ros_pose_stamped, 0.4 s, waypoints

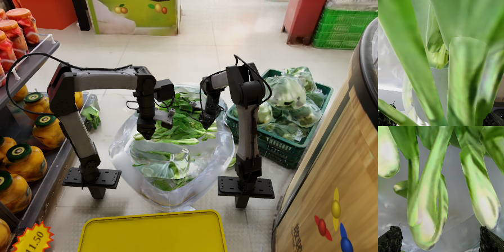R 334 -157 143, 6 6 -100, 89 -46 2, 58. L 135 86 261, 0 4 -100, -100 -2 0, 57. Camera -532 -103 917, 74 4 -67, 6 -100 1
right_pose: {position: {x: 0.3341, y: -0.1571, z: 0.1435}, orientation: {x: -0.853, y: -0.521, z: -0.038, w: 0.010}}
right_gripper: {position: 0.0579}
left_pose: {position: {x: 0.1350, y: 0.0865, z: 0.2607}, orientation: {x: -0.715, y: 0.699, z: 0.014, w: 0.013}}
left_gripper: {position: 0.0570}

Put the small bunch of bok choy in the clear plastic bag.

right_pose: {position: {x: 0.3221, y: -0.1645, z: 0.1284}, orientation: {x: -0.849, y: -0.528, z: 0.004, w: 0.003}}
right_gripper: {position: 0.0577}
left_pose: {position: {x: 0.1350, y: 0.0865, z: 0.2607}, orientation: {x: -0.713, y: 0.701, z: 0.016, w: 0.013}}
left_gripper: {position: 0.0535}
